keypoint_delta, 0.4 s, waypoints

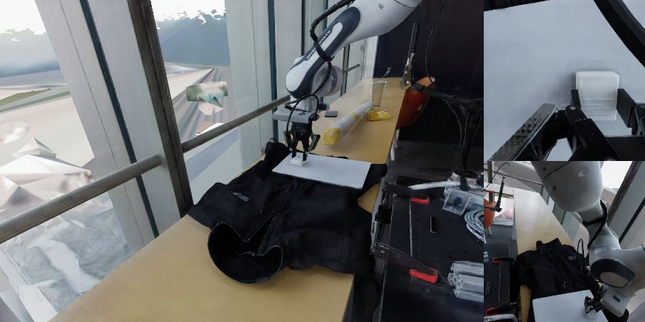R 183 371 816, -9 99 -11, -74 1 67, 41. Camera 418, -4 41 91, 100 9 0

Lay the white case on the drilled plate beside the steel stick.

R497505505468501529528500474
